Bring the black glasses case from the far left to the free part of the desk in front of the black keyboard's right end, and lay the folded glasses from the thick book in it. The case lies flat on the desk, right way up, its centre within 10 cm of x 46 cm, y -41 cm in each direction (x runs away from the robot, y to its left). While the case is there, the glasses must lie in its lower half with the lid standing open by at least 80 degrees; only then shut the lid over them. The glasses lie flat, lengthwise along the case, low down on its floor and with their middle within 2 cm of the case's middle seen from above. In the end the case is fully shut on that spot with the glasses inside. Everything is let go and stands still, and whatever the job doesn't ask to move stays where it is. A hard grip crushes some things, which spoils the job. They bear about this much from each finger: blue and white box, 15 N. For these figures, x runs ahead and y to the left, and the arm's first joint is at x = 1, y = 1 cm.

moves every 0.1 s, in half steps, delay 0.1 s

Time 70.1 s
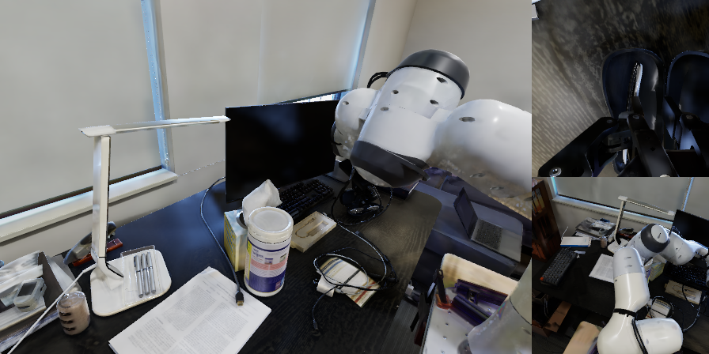C528 R602638466501598518462484591027e558528354

R514404521479494501540
R515432528479494503540
R513464531479494501540
R513482531482494500531
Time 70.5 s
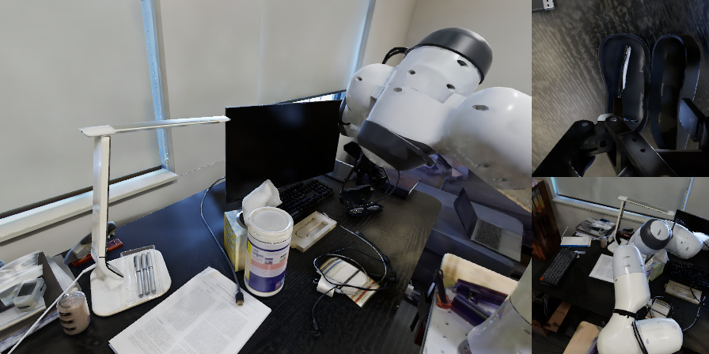C528 R603624468500599511459490591061e561521355

R512488529484494496522
R510490525486494497512
R506492523487494495500
R507494522487494495500
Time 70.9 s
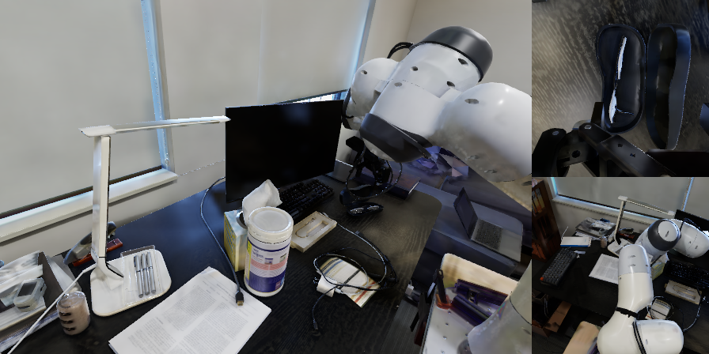C528 R605622471498600507458493590088e564520360

R508496520487494495500
R506500514488496496500
R506502510489498495500
R504504506491498495500
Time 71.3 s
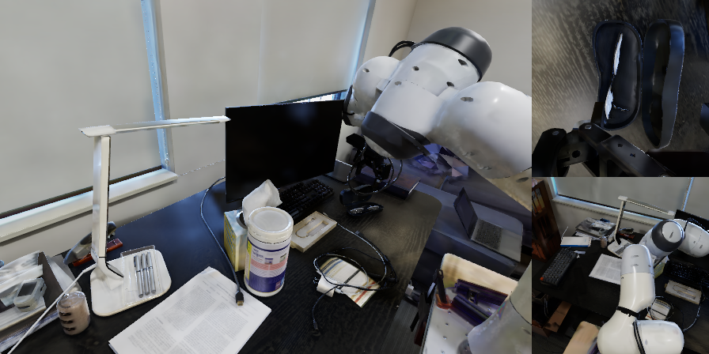C528 R606621474498600504456496590088e566520363

R503504504492498494500
R503504504492498494500
R503504504492498494500
R504504504494500495500
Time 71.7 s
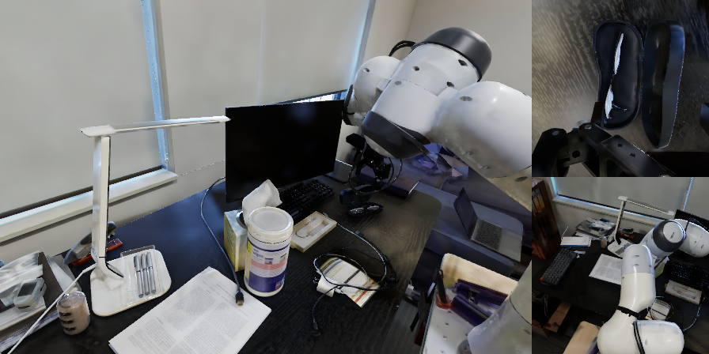C528 R606621474498600502455497589088e566521364

R504504504
R505504503
R504504502
hold
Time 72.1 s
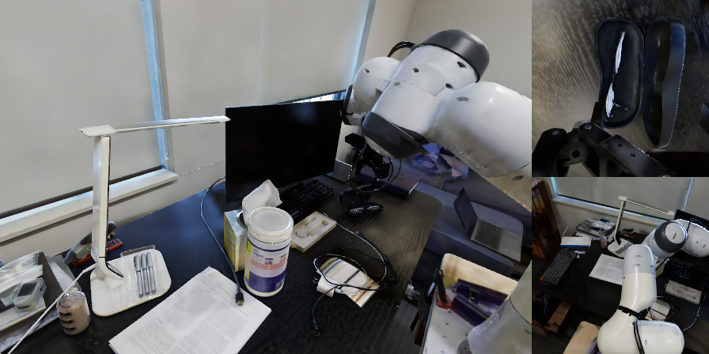C528 R606621474500600500455500589088e567521365

hold
hold
hold
hold
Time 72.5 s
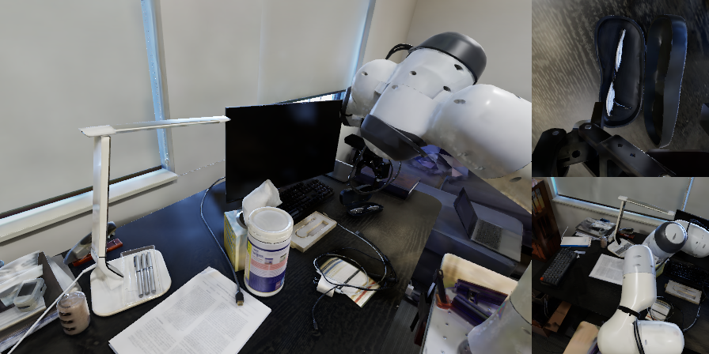C528 R606621474501600500455501589088e567522366

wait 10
R492516521
R483536543
R479550559
R485576555
R497598546
R505588534
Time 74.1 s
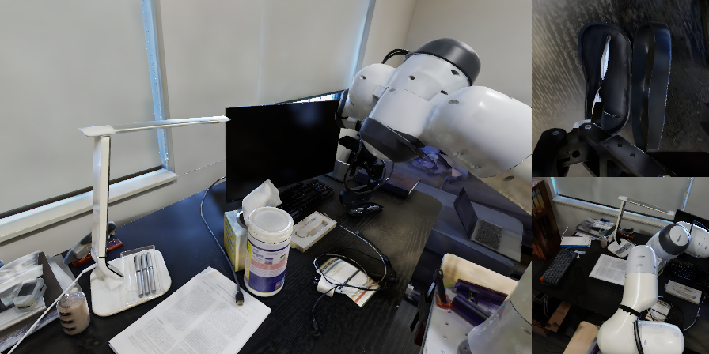C528 R602626478499600499455501589088e568525369

R512590517
R515586505
R522562488
R529538474
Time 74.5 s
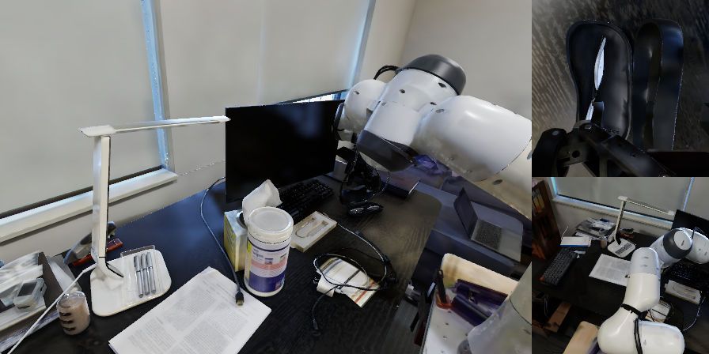C528 R603637479500600498456502590088e568531372

R534508468
R531488464506498501500
R528474463506498501500
R523466458505498503500
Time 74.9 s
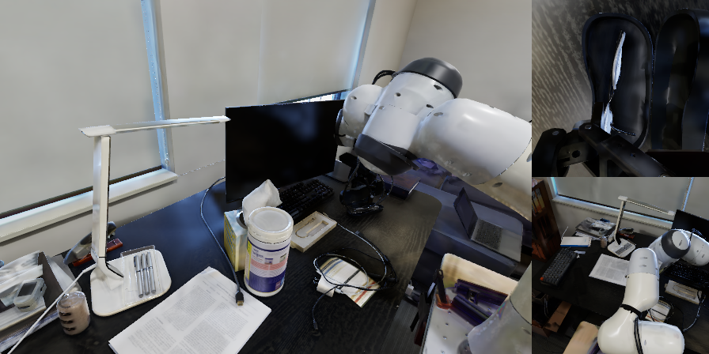C528 R607639475501600497457503590088e567531371

R523472454505498503500
R526478448504496504500
R528492445504496504500
R531502444505496503500
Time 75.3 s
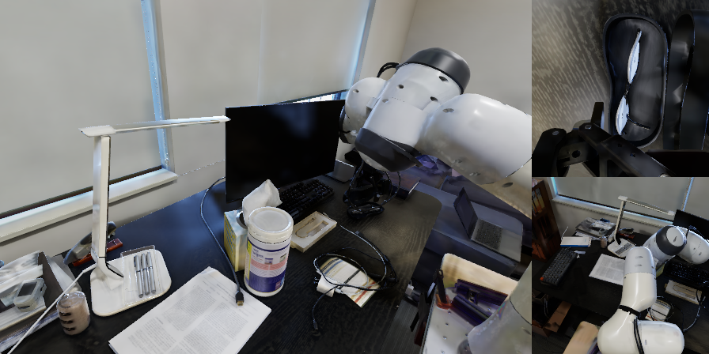C528 R609635469501600498457502590088e565528366

R530514446505498503500
R528520449505498503500
R525530455505498503500
R524536461506498501500
